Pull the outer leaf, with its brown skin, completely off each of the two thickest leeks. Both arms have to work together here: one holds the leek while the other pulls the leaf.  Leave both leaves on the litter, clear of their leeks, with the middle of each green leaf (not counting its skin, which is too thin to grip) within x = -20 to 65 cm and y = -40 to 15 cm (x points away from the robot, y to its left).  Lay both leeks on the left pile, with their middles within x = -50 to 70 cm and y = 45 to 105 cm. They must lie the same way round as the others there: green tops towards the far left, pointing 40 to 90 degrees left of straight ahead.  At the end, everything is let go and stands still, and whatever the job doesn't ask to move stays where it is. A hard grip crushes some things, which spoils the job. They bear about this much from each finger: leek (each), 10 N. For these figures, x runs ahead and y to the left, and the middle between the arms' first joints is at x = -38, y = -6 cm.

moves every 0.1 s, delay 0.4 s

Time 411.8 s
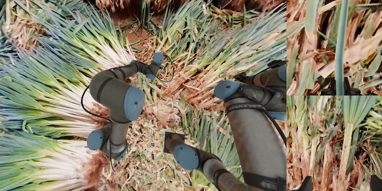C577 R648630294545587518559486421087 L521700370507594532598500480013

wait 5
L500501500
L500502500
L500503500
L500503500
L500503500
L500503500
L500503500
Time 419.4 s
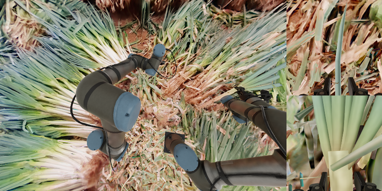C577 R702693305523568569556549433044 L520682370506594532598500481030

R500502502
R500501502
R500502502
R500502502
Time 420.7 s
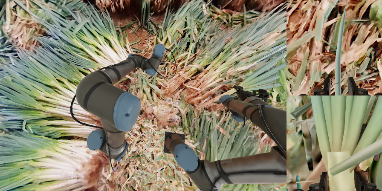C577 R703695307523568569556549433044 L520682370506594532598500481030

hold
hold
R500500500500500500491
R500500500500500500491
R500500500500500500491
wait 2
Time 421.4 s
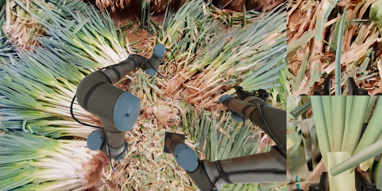C577 R703696307523568569556549433044 L520682370506594532598500481030

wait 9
R500500500499500500505
R500500500499500500505
R500500500500500500505
hold
hold
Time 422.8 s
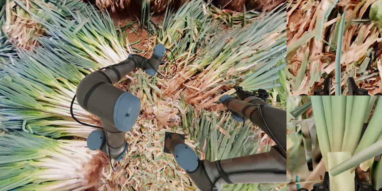C577 R703696307523568569556549433036 L520682370506594532598500481030

hold
hold
hold
hold
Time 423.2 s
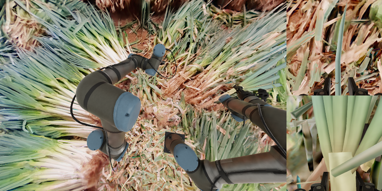C577 R703695307523568569556549433041 L520682370506594532598500481030

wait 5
R500500500500500500495
R500500500500500500495
R500500500500500500495
hold
hold
hold
hold
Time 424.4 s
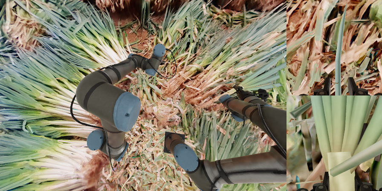C577 R703696307523568569556549433036 L520682370506594532598500481030

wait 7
R500500500500500500507
R500500500500500500507
R500500500500500500507
hold
hold
hold
hold
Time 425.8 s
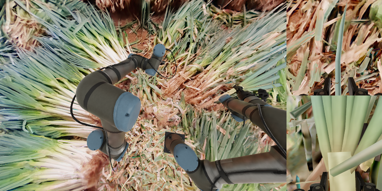C577 R703696307523568569556549433043 L520682370506594532598500481030

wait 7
R500500500500500500492
R500500500500500500492
R500500500500500500493
hold
hold
hold
hold
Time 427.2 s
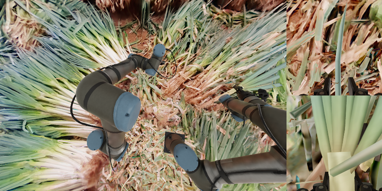C577 R703696307523568569556549433036 L520682370506594532598500481030

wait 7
R500499500501501499500
R500497500502502498500
R500495499504503496500
R499493499505504494500
R499489498506506494500
R498486497506506494500
R498482496506507494500
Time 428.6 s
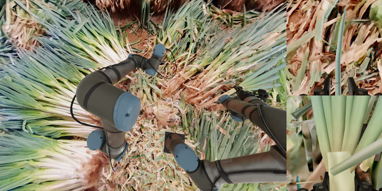C577 R703695307526566570555549433036 L520682370506594532598500481030

R498479496505507493500
R498475496505507494500
R499474496505506495500
R499473496505505495500
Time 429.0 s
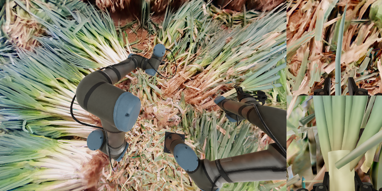C577 R702691306536558573554550433036 L520682370506594532598500481030

R499473496504505495500
R500472497505504495500
R500472498505503495500
R501472500506500494500
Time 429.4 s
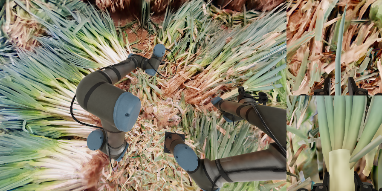C577 R701683304546551573552551431036 L520682370506594532598500481030

R500472501506499493500
R501469503506498493500
R501468503506498492500
R499467503505498492500
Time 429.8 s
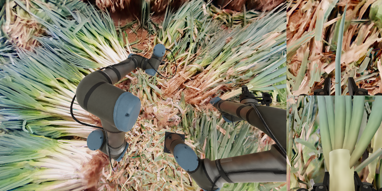C577 R701674303551544573552551432036 L520682370506594532598500481030

R499467503505498492500
R497467503504499493500
R497467504503498492500
R495467504502499492500
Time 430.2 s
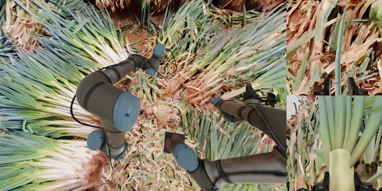C577 R701664304553534578559551437036 L520682370506594532598500481030

R495468504502498493500
R494468504502499493500
R494469504502499493500
R493469505501499493500
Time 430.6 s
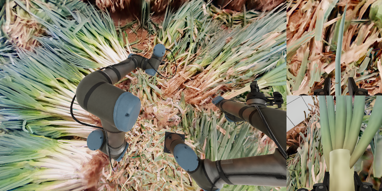C577 R700653305554527580565548440036 L520682370506594532598500481030

R492469505501499494500
R491469505501499494500
R491470505501499493500
R491470505501499493500
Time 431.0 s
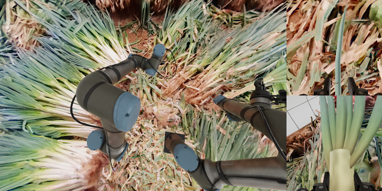C577 R698643307555521581569544442036 L520682370506594532598500481030

R490470505501499493500
R489469506502499494500
R489469507503499494500
R488469507503498494500
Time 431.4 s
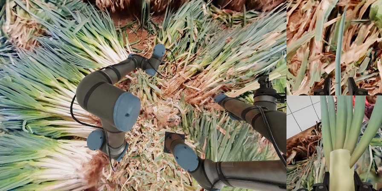C577 R694633309555516582573538443036 L520682370506594532598500481030

R488469507503498493500
R487469507504498493500
R487469508505499493500
R486468508505498494500
